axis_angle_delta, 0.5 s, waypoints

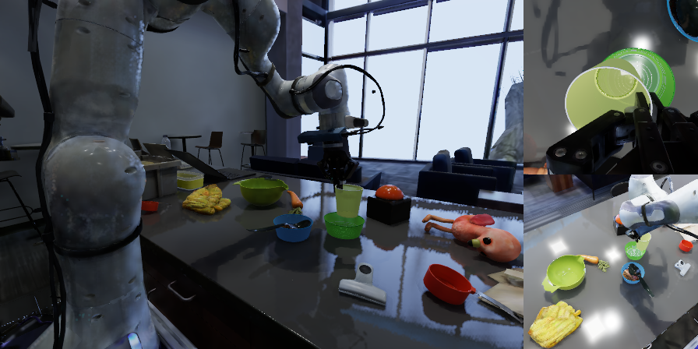R 581 -129 145, -1 -11 -99, 14 98 -11, 4. Camera -110 -447 345, 73 65 -21, 67 -75 -2

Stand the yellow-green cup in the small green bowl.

position: 2.5 2.1 0.2; rotation: -0.79 0.23 -0.57 3.0; gripper: 0.0
